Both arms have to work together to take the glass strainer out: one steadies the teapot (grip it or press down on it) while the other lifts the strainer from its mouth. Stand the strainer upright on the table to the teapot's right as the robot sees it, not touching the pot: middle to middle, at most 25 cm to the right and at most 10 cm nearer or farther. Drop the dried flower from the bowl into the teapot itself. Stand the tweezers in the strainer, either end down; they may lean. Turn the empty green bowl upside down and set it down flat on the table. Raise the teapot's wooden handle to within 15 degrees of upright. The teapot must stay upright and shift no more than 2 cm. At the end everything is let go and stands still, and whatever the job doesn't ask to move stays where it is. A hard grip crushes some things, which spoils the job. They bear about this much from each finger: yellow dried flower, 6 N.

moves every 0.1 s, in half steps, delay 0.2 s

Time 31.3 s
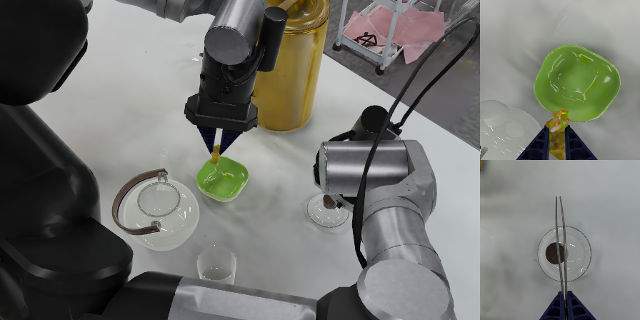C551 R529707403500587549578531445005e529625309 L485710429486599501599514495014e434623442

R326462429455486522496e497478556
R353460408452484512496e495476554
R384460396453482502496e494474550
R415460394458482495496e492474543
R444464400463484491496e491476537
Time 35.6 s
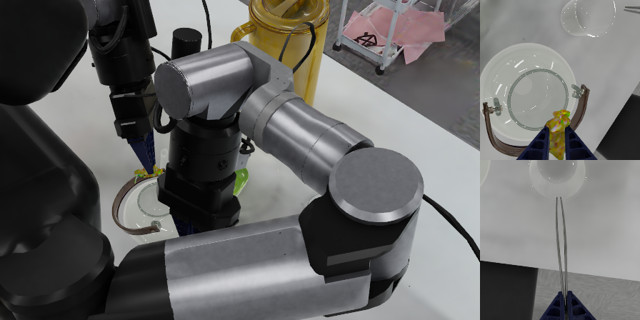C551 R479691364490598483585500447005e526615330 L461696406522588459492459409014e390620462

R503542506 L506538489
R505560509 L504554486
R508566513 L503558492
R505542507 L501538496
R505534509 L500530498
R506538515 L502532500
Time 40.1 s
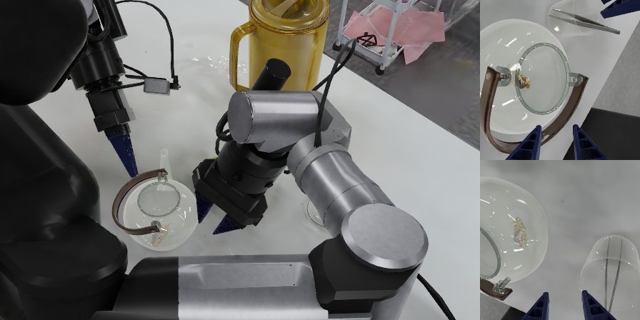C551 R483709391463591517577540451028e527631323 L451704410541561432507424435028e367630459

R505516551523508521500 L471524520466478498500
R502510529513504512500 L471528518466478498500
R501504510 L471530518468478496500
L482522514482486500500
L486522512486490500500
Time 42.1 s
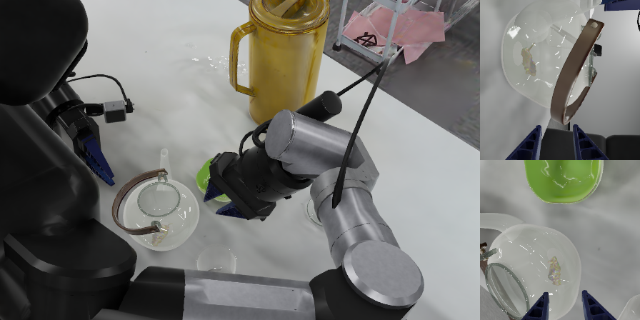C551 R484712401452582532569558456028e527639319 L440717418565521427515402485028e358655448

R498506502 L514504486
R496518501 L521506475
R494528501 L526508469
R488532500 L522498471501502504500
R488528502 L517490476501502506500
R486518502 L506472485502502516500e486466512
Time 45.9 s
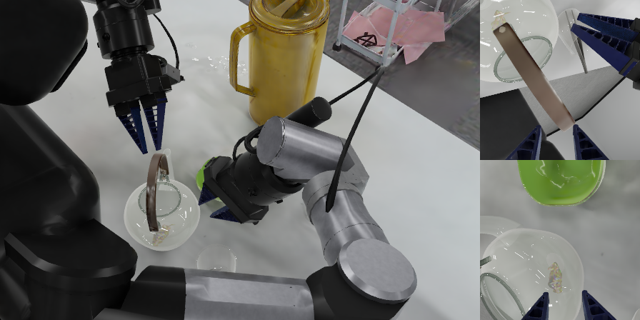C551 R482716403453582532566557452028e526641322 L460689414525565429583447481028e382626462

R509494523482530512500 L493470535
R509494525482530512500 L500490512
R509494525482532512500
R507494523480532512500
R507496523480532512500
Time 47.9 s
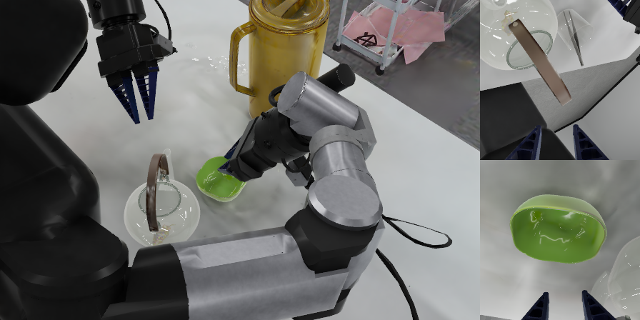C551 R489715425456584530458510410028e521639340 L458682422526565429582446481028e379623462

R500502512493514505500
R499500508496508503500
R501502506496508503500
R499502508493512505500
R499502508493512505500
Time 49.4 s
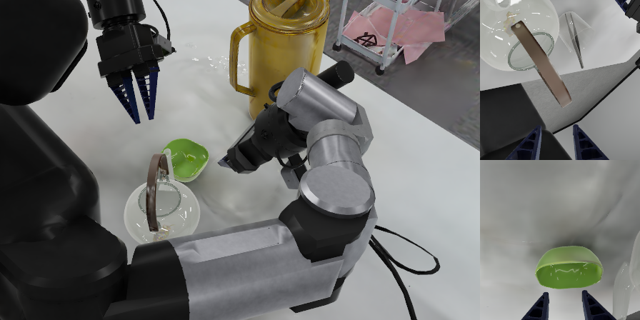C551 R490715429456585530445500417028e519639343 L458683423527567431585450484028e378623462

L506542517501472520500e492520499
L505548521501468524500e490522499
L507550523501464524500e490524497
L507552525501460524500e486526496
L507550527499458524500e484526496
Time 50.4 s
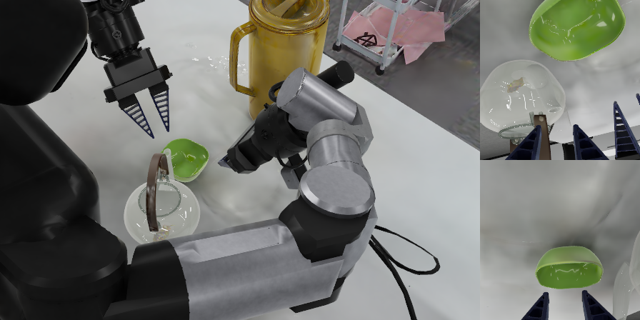C551 R490715429456585530445500417028e519639343 L461706436536580452589486544028e373634460

L502534529496462512500e485522492
L503528525495464509500e489520493
L501524520495470509500e489516494
L502520516497476508500e493514495
L502514514498482504500e493510495
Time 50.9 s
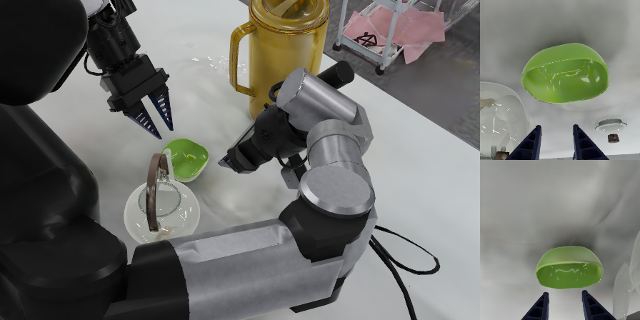C551 R490715429456585530445500417028e519639343 L461716444542583464567499574028e369639458

L501508508498488502500e494506497
L502504502e498502498
hold
hold
hold
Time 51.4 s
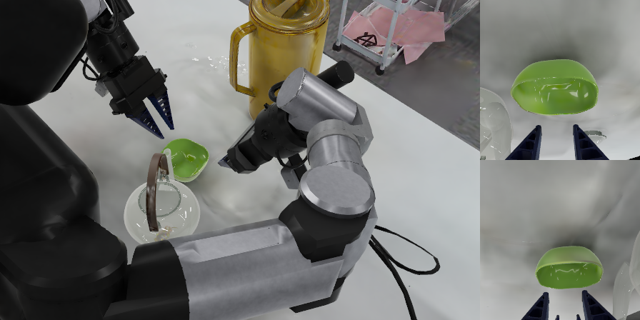C551 R490715429456585530445500417028e519639343 L462718446544584467560501580028e368641458

hold
L502508496498500498540
L507516493497500496540
L509528491495498493540
L511532491493496491540
L509536489491496491531
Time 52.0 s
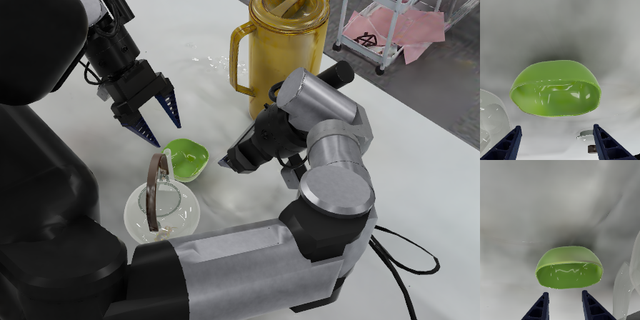C551 R490715429456585530445500417028e519639343 L463720445546582466560500580066e368643457

L511534491493496491516
L509520495497496494500
L509514495497498496500
L511514495497500496500
L509518495496500498500
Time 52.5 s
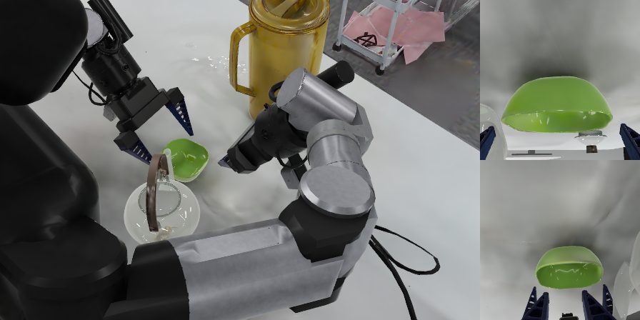C551 R490715429456585530445500417028e519639343 L466727443552577463558500581103e368650454

L506514497496498498500
L506510497
L506508499
L506508499500500498500
L506508497499500496500
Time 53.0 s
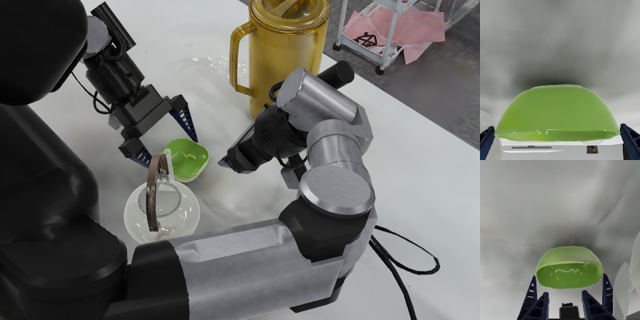C551 R490715429456585530445500417028e519639343 L468730441554574461558501582103e369654453

L504510497
L504508499
L504502501
hold
hold
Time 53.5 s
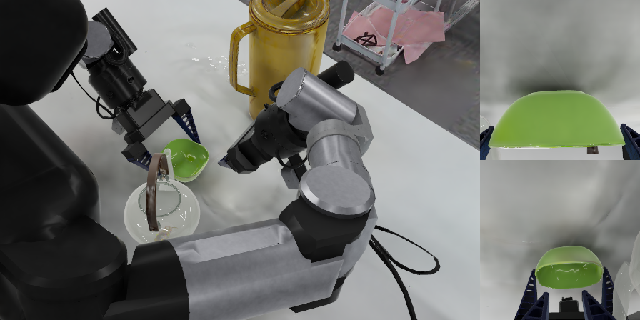C551 R490715429456585530445500417028e519639343 L469732440555573460558501582103e370656452

hold
L500500502500500500485
L500500502500500500485
L500500502500500500491
hold
hold
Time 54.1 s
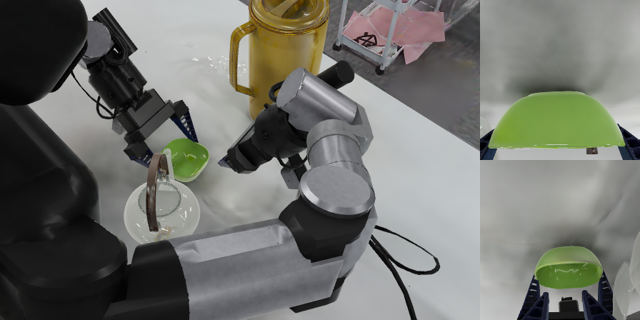C551 R490715429456585530445500417028e519639343 L469732440556573460558500582092e370655452

hold
L493488509500500500506
L488474519
L484462532
L480460532
L487476521
L495492505
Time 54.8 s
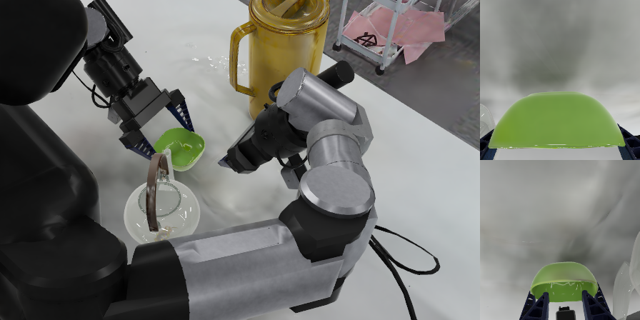C551 R490715429456585530445500417028e519639343 L467726445556573460558501582092e368653453

hold
hold
hold
hold
hold
hold
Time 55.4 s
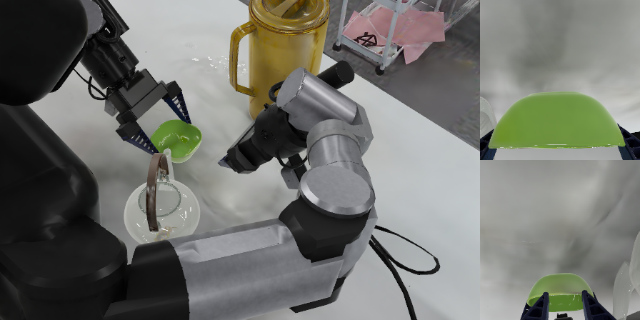C551 R490715429456585530445500417028e519639343 L466724446556573461558500582092e367650454

hold
L499492504508504501500
L499486508516508500500
L502476514528514500500
L500472514534516502500
L502470514536518501500
L502476512534520500500
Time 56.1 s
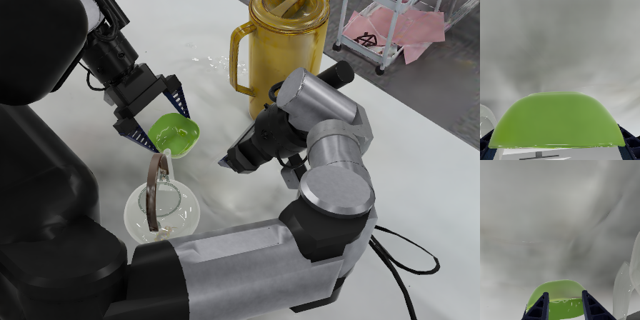C551 R490715429456585530445500417028e519639343 L465721449552579468563490577092e366646456

L500482512534518502500
L500486514536518503500
L500490514536518503500
L500492514534518502500
L500490514534518502500
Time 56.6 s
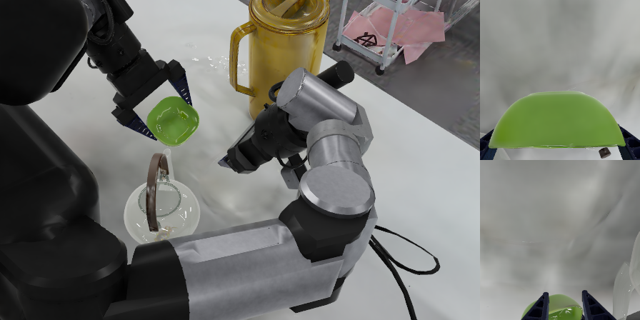C551 R490715429456585530445500417028e519639343 L465716454547588490575467557092e367637458

L500490514536518503500
L500490514536518503500
L498492512534518502500
L498492514534518502500
L500492514534518502500
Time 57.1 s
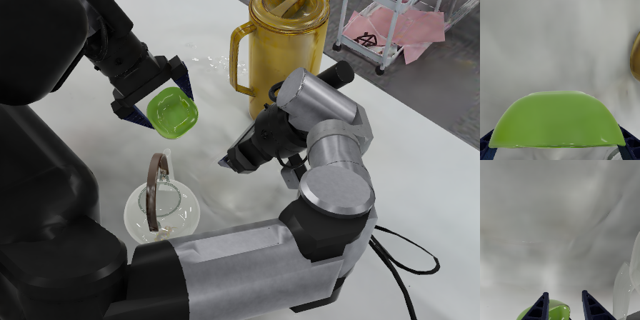C551 R490715429456585530445500417028e519639343 L464714459544589512583454532092e368635459

L500492514534518502500
L501494510534518502500
L501498510534518502500
L501500510534518502500
L498504512534518502500
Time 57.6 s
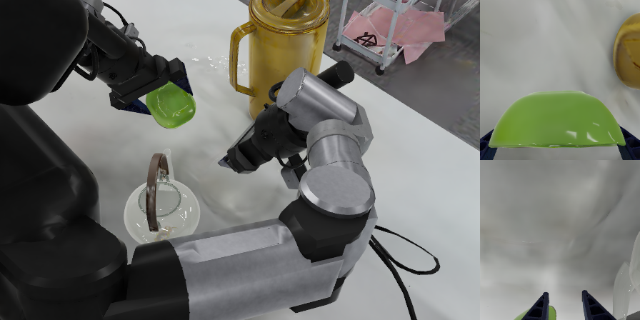C551 R490715429456585530445500417028e519639343 L464712464546583531587450506092e369636459

L499508510534518504500
L497510510534518504500
L499508508534518502500
L497510510534518504500
L497510510534518504500
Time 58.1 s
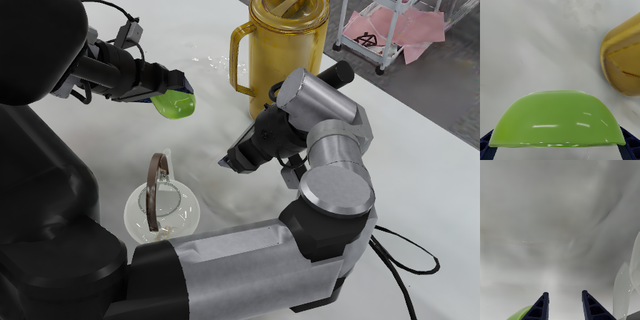C551 R490715429456585530445500417028e519639343 L464712468550571549586455477092e370640458

L496510514534518504500
L494512513534516504500
L496510514534516504500
L496512512534516504500
L496516516534516504500
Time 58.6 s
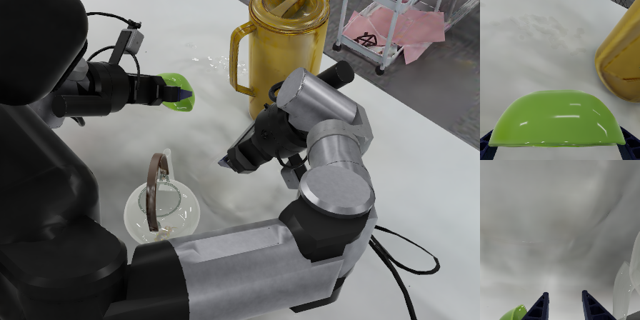C551 R490715429456585530445500417028e519639343 L464712473559552562581470449092e368647456

L494522513534518504500
L496524514534518504500
L496528512534516504500
L498534512530512504500
L499540510524510501500
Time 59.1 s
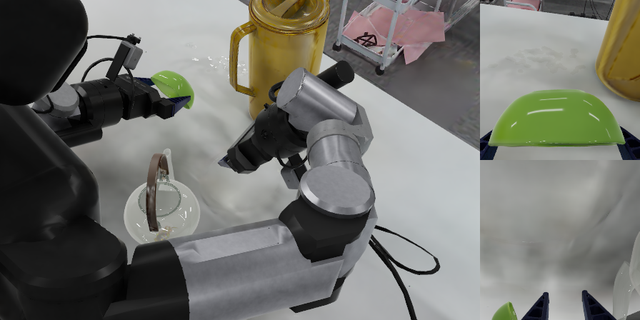C551 R490715429456585530445500417028e519639343 L464715476567535566573489432092e367652453

L501542508514506500500
L499546506508502499500
L498534498
L491530491499502504500
L488522486495502505500
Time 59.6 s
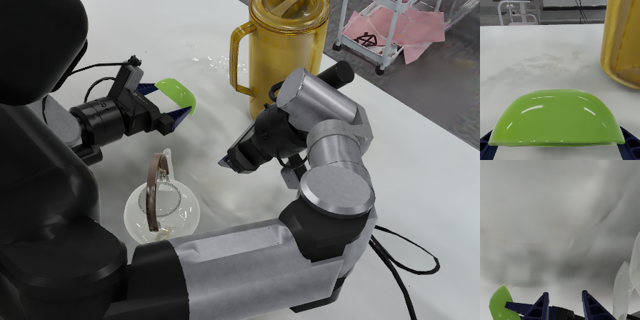C551 R490715429456585530445500417028e519639343 L464723479571524567569499427092e369660450

L486520484495502505500
L484524482495500507500
L484524482495500507500
L488522484495502505500
L488522484495502505500
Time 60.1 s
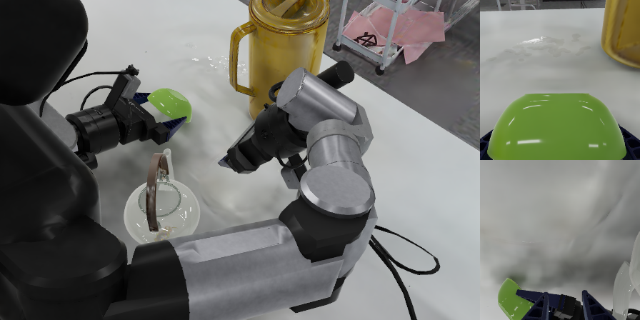C551 R490715429456585530445500417028e519639343 L461728476570529566569500427092e368661449

L491516491495500505500
L493516491495500505500
L495514491
L497512492
L495514491498502504500
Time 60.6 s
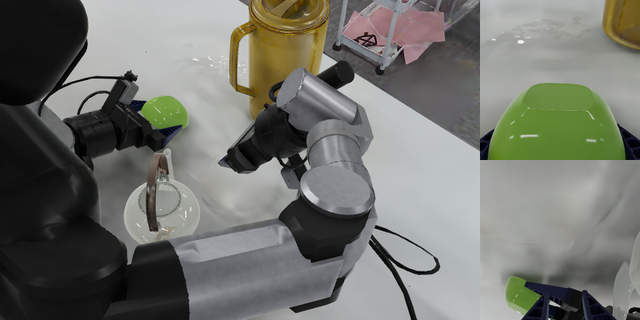C551 R490715429456585530445500417028e519639343 L459732474568533565569500428092e367661448

L495514493
L495514493498502504500
L497512494
L499508496
L499506496
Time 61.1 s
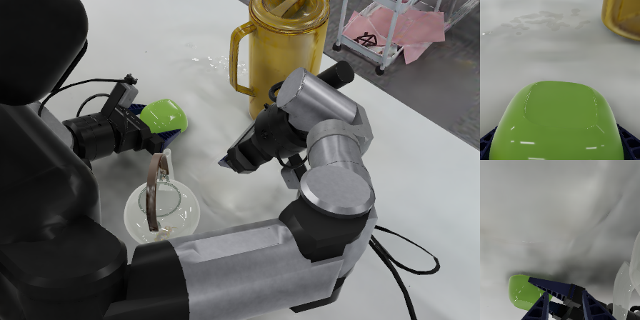C551 R490715429456585530445500417028e519639343 L458734473568535564569500427092e367661448

L499506496
L499506496
L501504496
hold
hold
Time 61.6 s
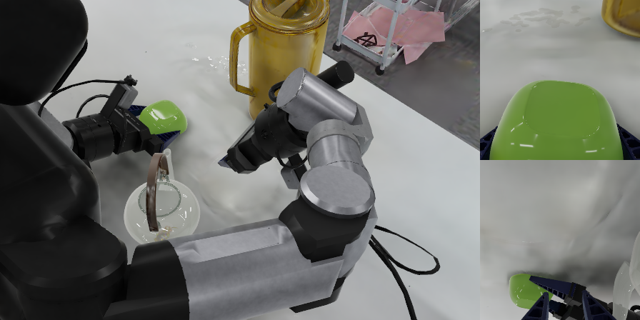C551 R490715429456585530445500417028e519639343 L458734473568535564568500427092e367661448

hold
hold
R500500500500500500540 L500500500500500500514
R500500500500500500540 L500500500500500500512
R500500500500500500540 L500500502500500500508
R500500500500500500540
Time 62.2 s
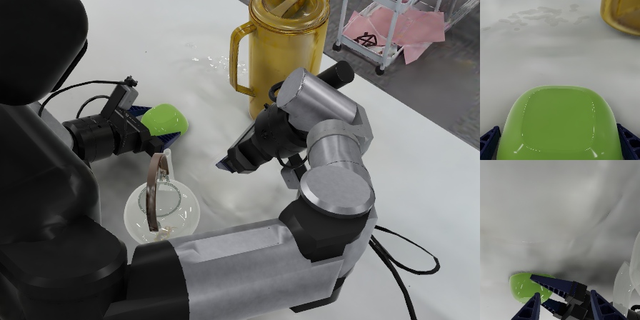C551 R490715429456585530445500417060e519639343 L458734472568536564568500427102e367661448

R500500500500500500531
R500500500500500500516
hold
hold
hold
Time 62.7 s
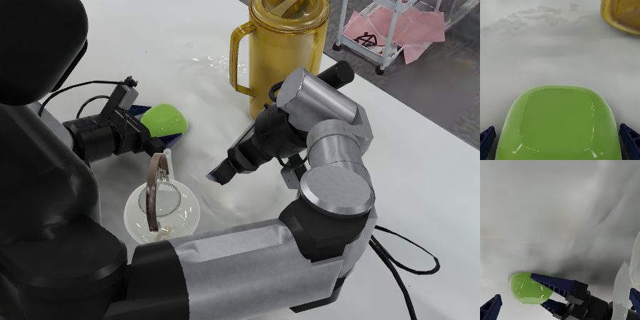C551 R490715429456585530445500417103e519639343 L458735472568536564568500427102e367661448

hold
R502482498 L498482498
R504466497 L495466495
R513438492 L491438489
R518420488 L488418484
R526408485 L483404478
R529406482 L480402471
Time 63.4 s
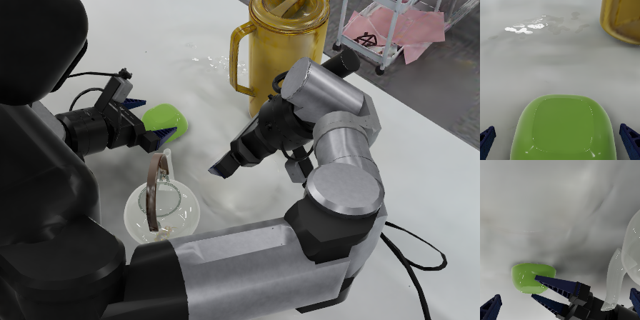C551 R492705427456585530444500417103e522634340 L455724471568536564568501427102e364655450

R518442488 L488440480
R504480499 L499480490
R496500499 L500498500
L500498500
hold
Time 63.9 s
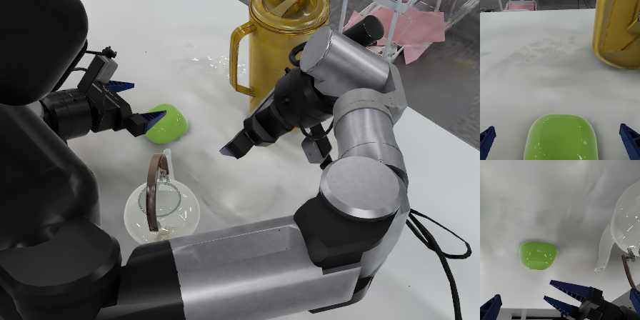C551 R496693425456585530444501417103e524627337 L452712467568536564568500427102e359648453

hold
hold
hold
hold
hold
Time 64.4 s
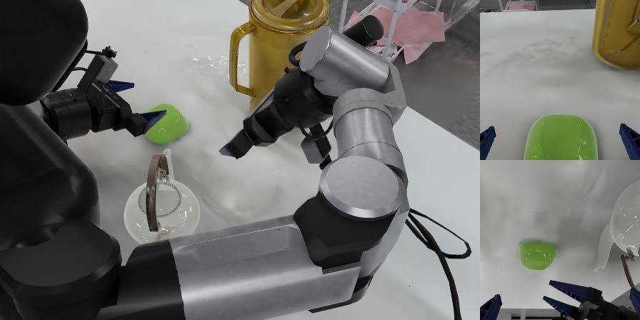C551 R496693425456585530444501417103e524627337 L452712467568536564568500427102e359648453

hold
hold
hold
hold
hold
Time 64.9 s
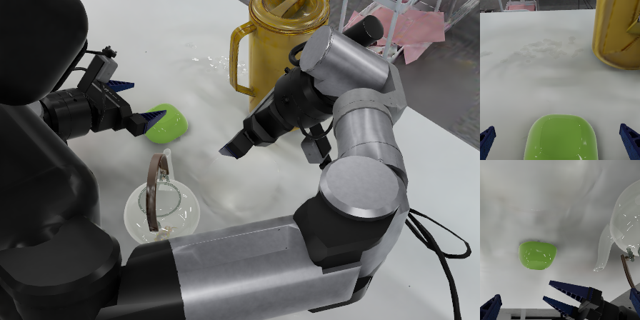C551 R496693425456585530444501417103e524627337 L452712467568536564568500427102e359648453

hold
hold
hold
hold
hold
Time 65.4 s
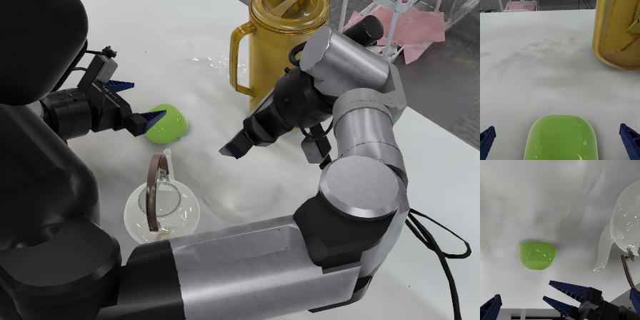C551 R496693425456585530444501417103e524627337 L452712467568536564568500427102e359648453

done
